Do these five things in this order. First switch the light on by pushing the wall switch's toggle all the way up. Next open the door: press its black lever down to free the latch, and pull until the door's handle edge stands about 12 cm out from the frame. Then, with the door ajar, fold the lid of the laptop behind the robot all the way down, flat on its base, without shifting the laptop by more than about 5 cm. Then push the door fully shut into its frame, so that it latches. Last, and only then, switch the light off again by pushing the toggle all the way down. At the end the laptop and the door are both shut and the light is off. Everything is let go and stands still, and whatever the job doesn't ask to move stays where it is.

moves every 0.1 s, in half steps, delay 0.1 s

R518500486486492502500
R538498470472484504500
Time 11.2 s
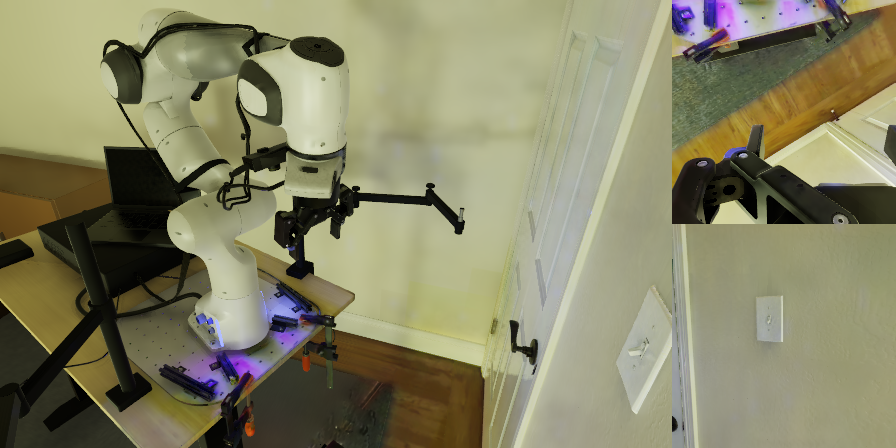C528 R493599406495598521578491562083e410530473

R556498456458476504500
R566496450452472506500
R568496448450472506500
R568494446450472506500
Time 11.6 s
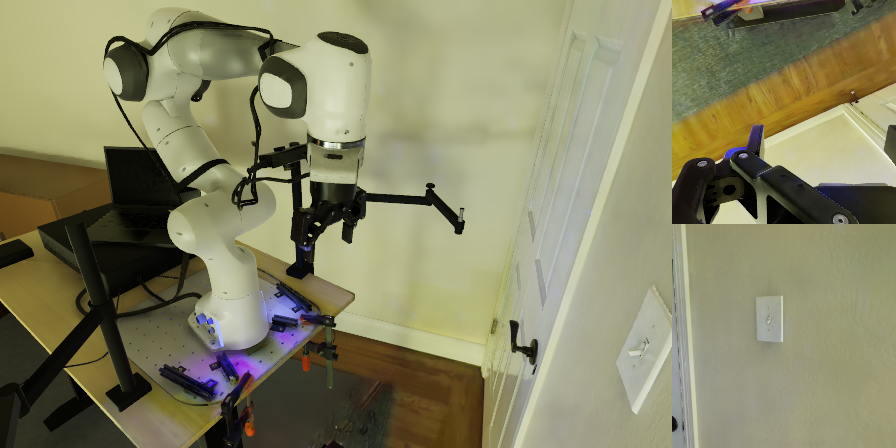C528 R500599401492600502571504570083e411529474

R568494444450472506500
R568496446450474506500
R568496446450474506500
R568498448450476504500
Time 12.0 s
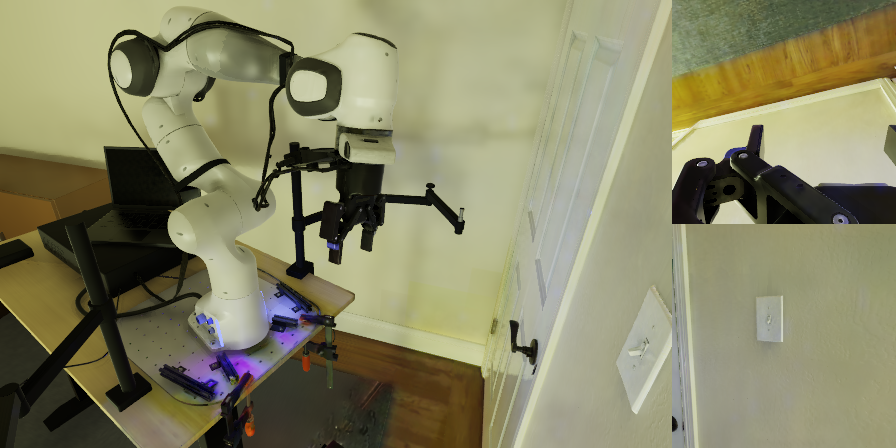C528 R510597393491597476560525576083e415528474

R568498448450476504500
R568498448450476504500
R566498448450476504500
R566496446450476502500
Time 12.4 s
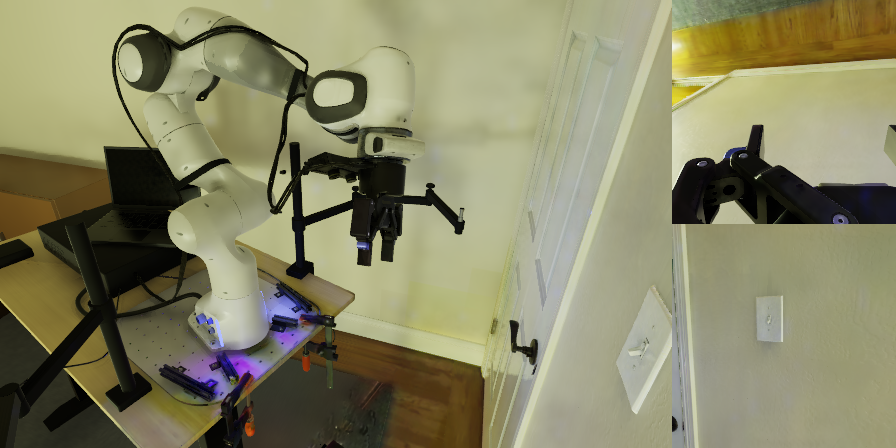C528 R520597386493588452548545575083e418526474

R566496444450476502500
R566496444450476502500
R566496446450476502500
R568496448450476502500
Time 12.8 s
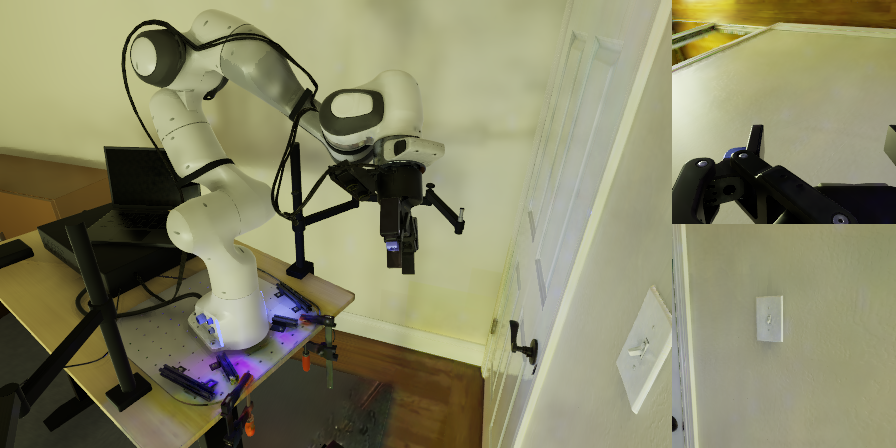C528 R530596379499572431538564567083e424525475

R568496448452476502500
R568498450452476502500
R570498450452476502500
R570498450454474502500
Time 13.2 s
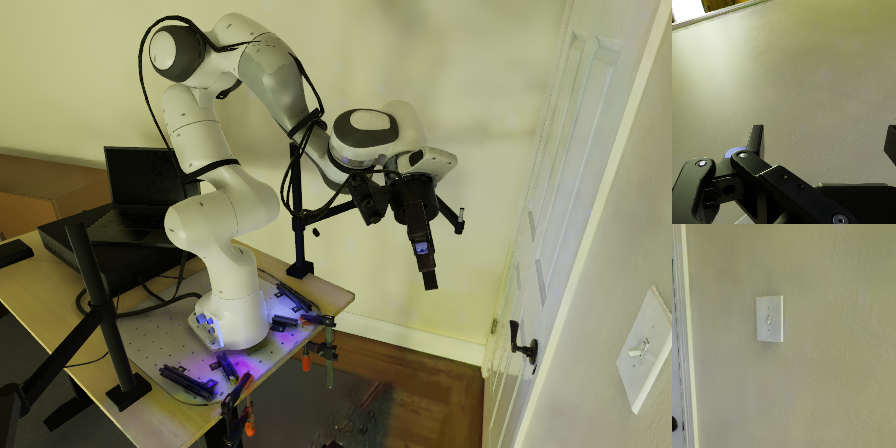C528 R540594372508552415529580552083e433524476

R574496453454474500500
R578492451456474500500
R582490453456474500500
R586490453456474500500
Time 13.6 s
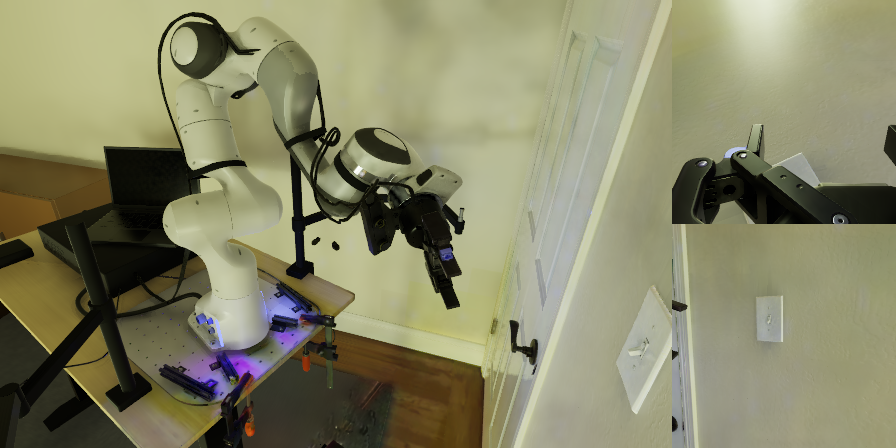C528 R549594365519530406521592533083e444523475

R584488449454476500500
R586488449454476498500
R588490449456474498500
R590492449456474498500
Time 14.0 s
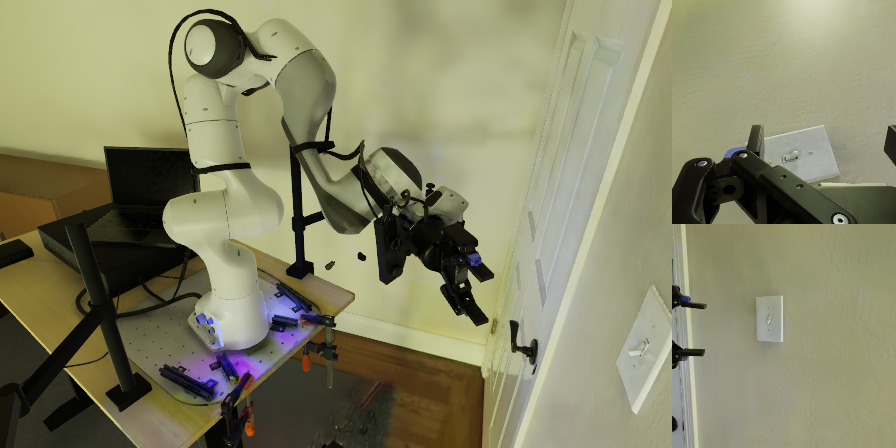C528 R558593359531506405515598511083e453522466

R568496462472482496500
R564500464476482496500
R558496468476484496500
R556490468474484496500
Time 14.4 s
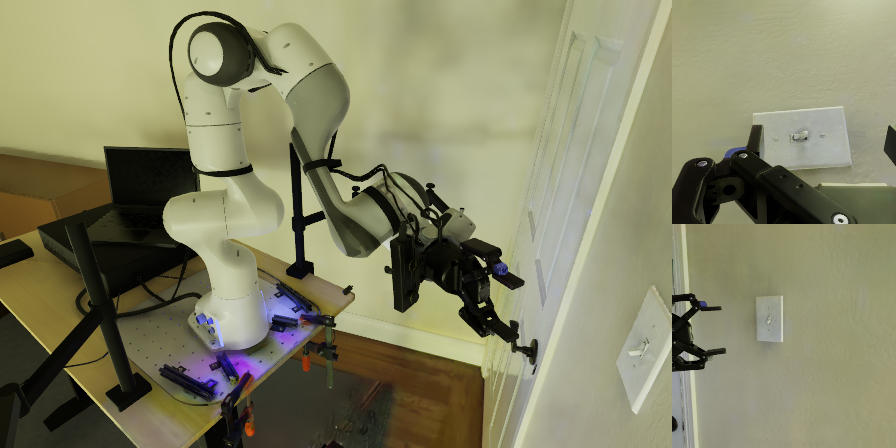C528 R567592354541489409513599495083e459520451

R542496474482488496500
R536498476486490496500
R534494478486492496500
R532490480486492498500
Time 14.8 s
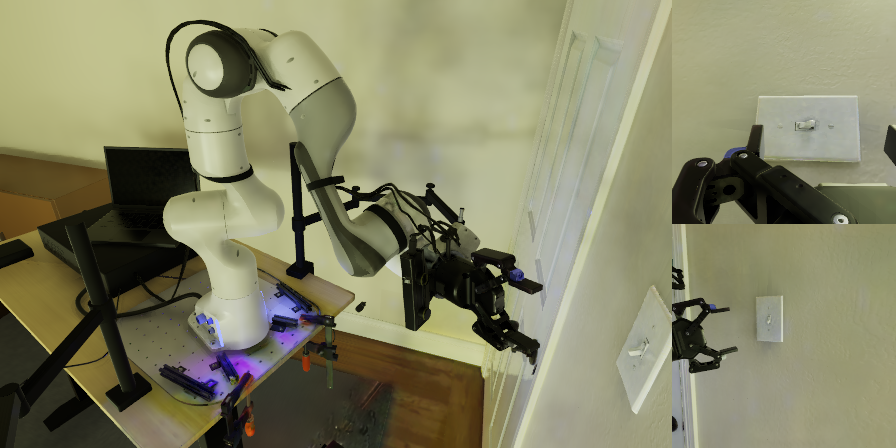C528 R572592351546480414515598485083e461521440

R528492480486494498500
R526494478486494500500
R524494478486494502500
R524494478486494502500
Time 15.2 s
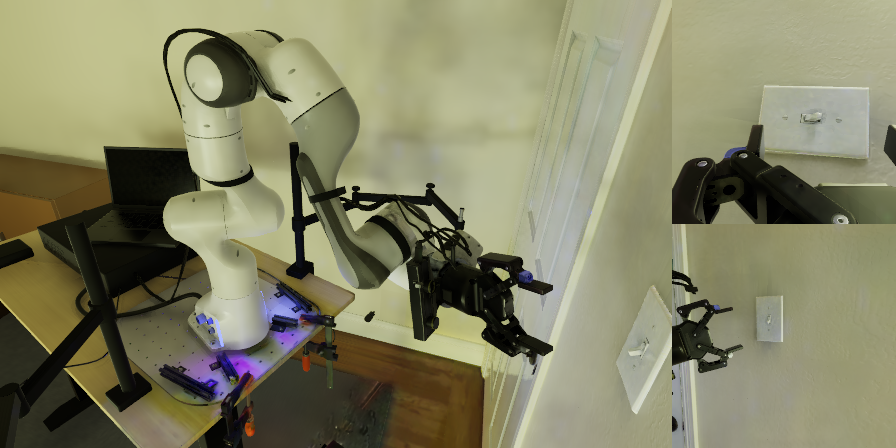C528 R576592350550474417517596480083e463523433

R518494480490498502500
R514494484492500500500
R510494490
R510492492
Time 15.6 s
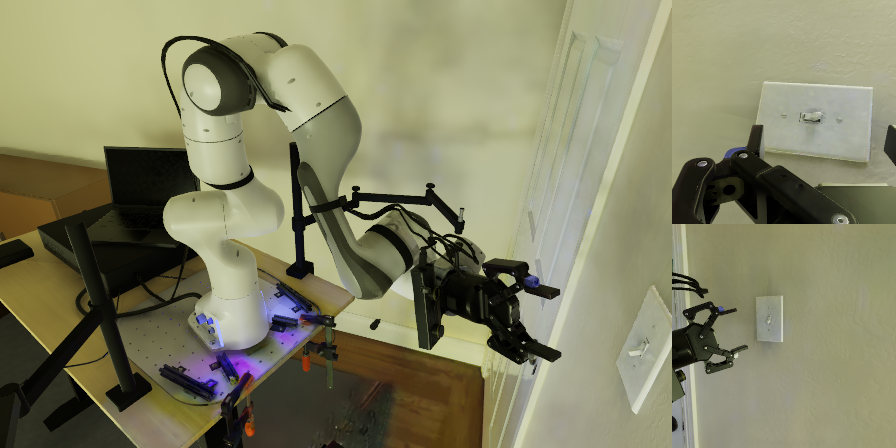C528 R577592348551471419517596476083e464524428

R508492494
R508490494
R506492494
R504496496
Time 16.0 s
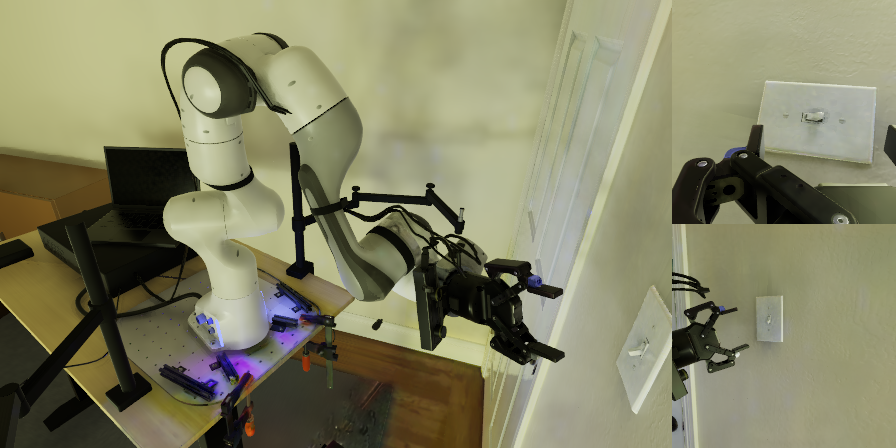C528 R578591348551470419517595475083e464524427

hold
hold
hold
hold
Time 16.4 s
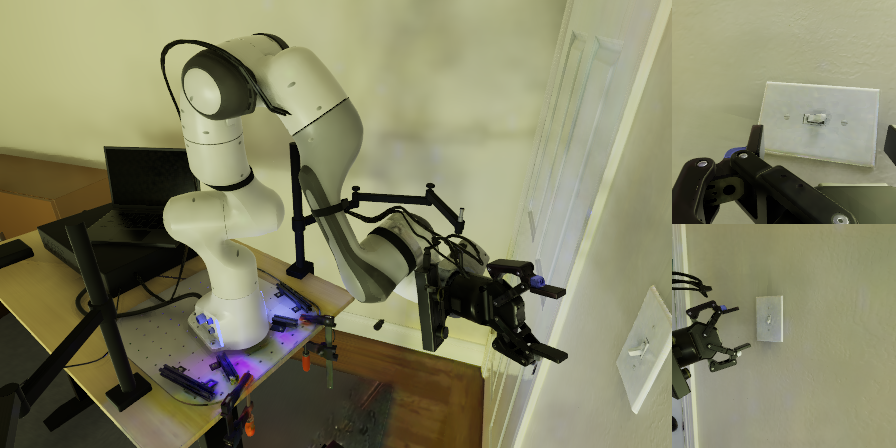C528 R578591347551470420517595474083e464525426

hold
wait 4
R514488482
R526478466
R534476458
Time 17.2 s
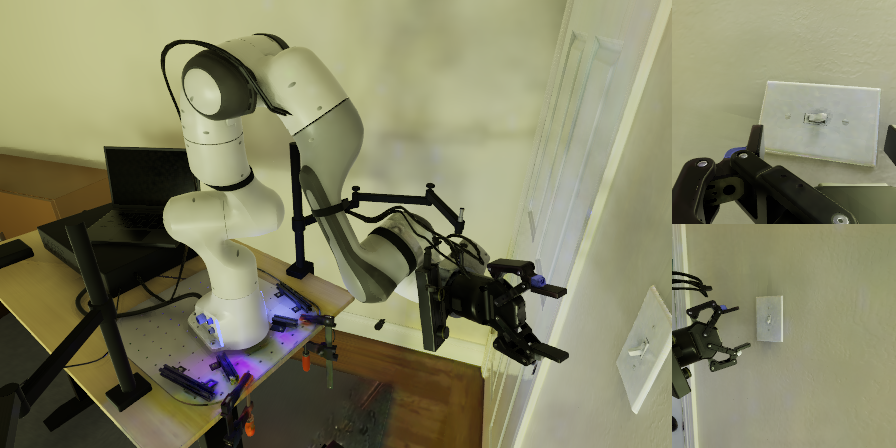C528 R579590346551469420517595474083e464525426

R538482456
R538490460506498504500
R536496466506498504500
R532496474506498504500
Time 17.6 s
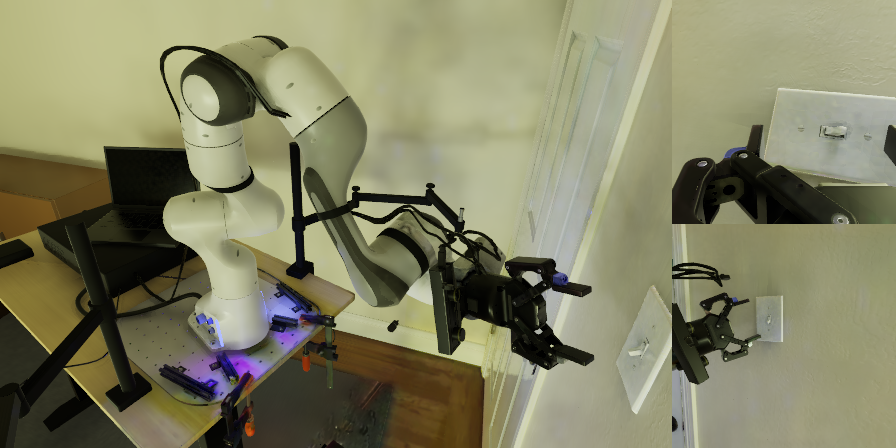C528 R583586341550467420518595472083e465526423

R528498478504498504500
R522502484504498504500
R520504484504498504500e508504496
R520504484506496502500e508504498
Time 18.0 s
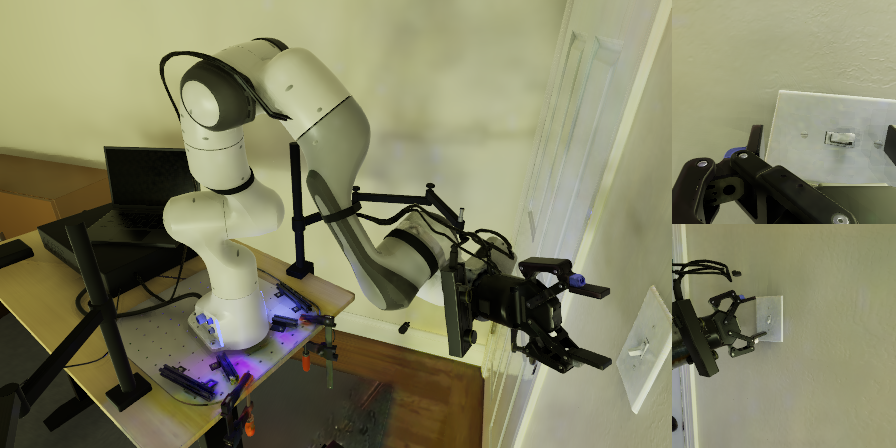C528 R585584338550468420517595472083e465527421

R520502484504496502500
R518500486506496502500
R514504490506496502500
R510506492506498502500
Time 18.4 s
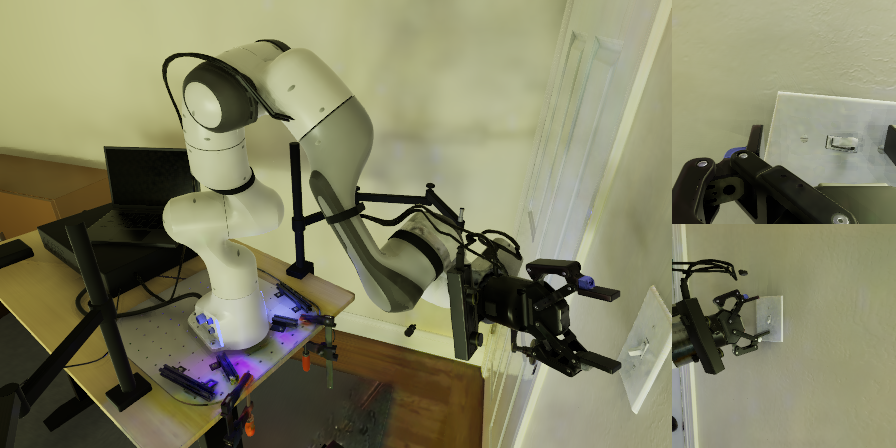C528 R587583336550468420517595472083e466527420

R510508496
R508508498
R508508498
R506506498
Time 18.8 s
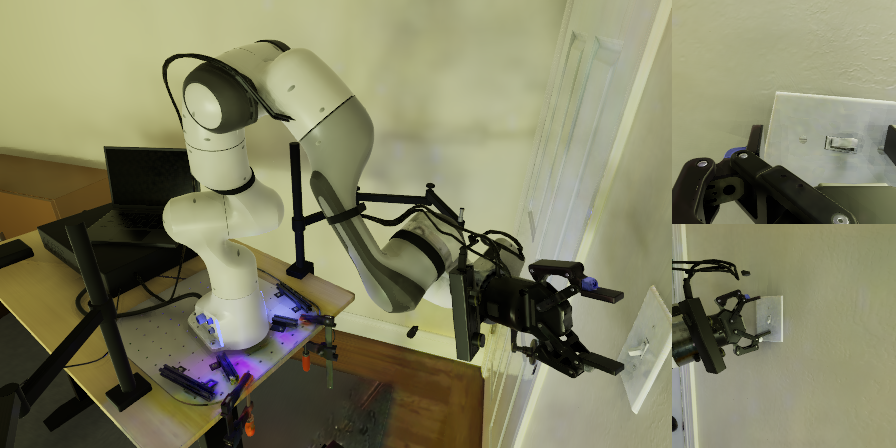C528 R587584336550469420517595473083e466528420

R504502498
R502502498
hold
hold
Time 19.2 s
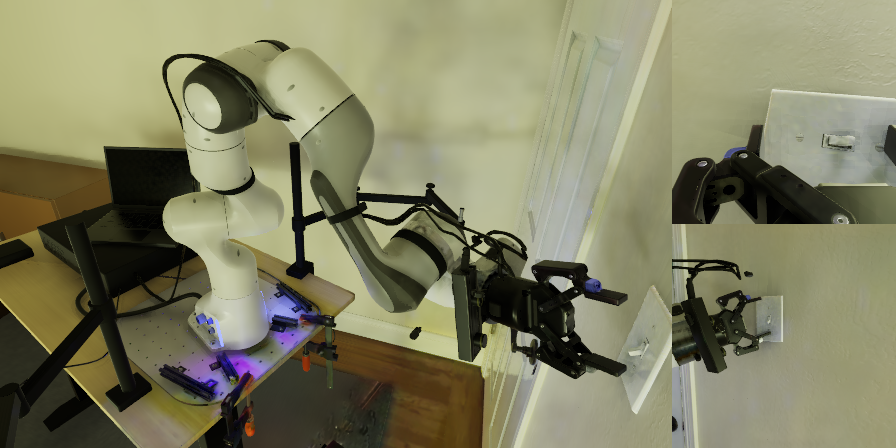C528 R588584335551470420516595475083e466528420

hold
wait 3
R498500500500500500460
R498500500500500500460
R498500500500500500460
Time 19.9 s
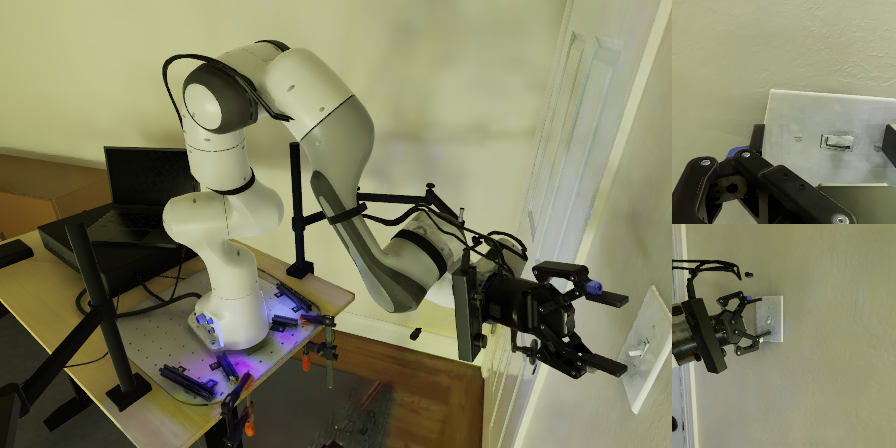C528 R588584335551470420516595475076e466528420

R498500500500500500460
R498500500500500500460
R498498500500500500469
R500496502500500500479
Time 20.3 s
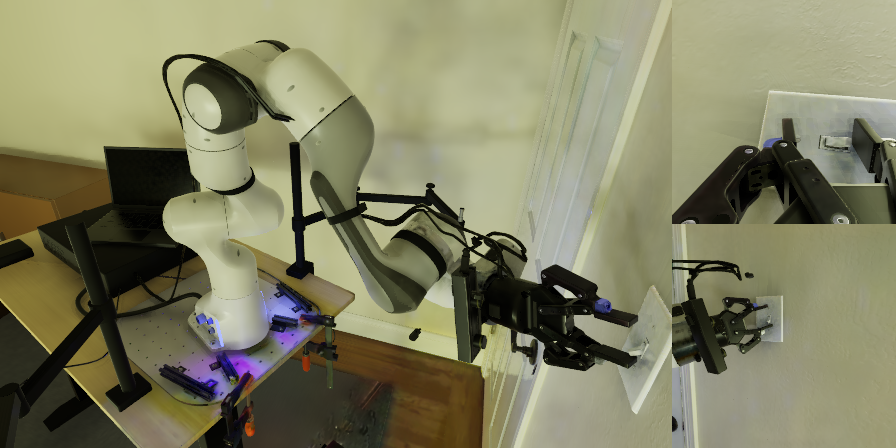C528 R588585335551471419516596476039e466528420

R500488502498500498488
R498480502
R498478502494500498500
R498478502
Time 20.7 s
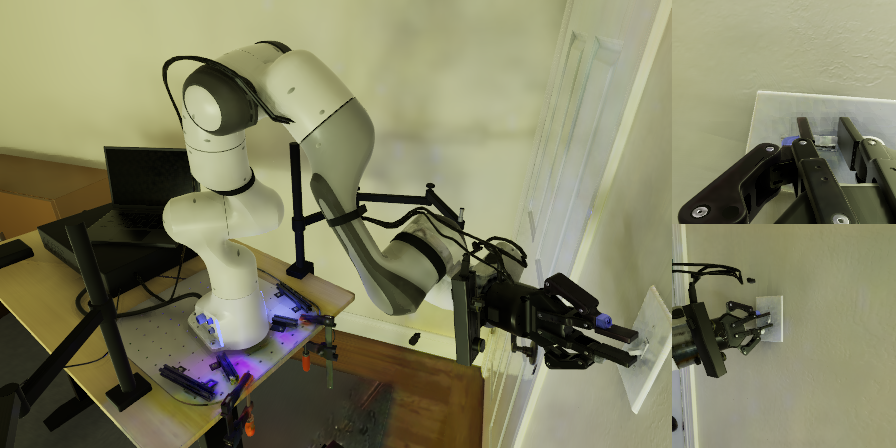C528 R588587335552472419515596477022e467528419

R498478502
R500478502
R500482504
R500490504
R502498504
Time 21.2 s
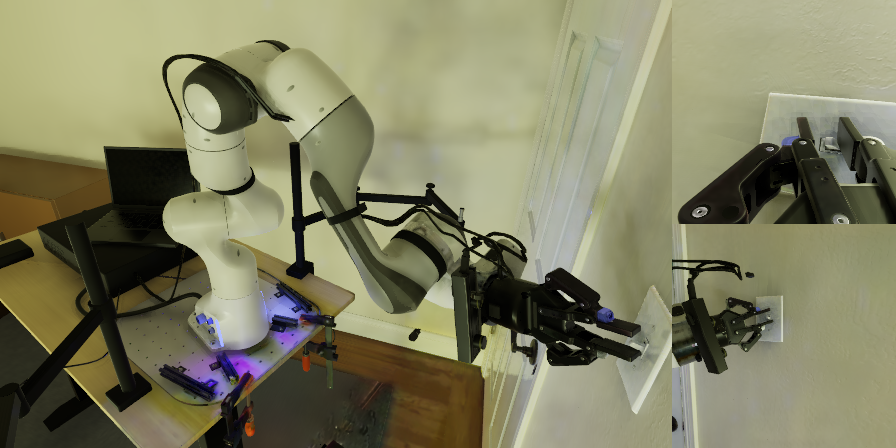C528 R588584335551470419516595475022e466528420

R486514526
R472520548
R458530572500498500520
R441540592502498500520
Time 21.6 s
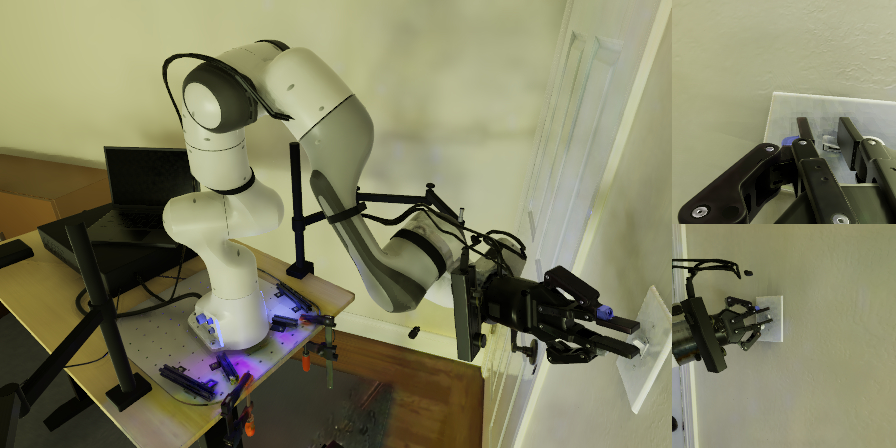C528 R587584336551469420516595474023e466527421

R441546584504500500517
R429558576506500500508
R426566569508502500500
R424572565508502500500
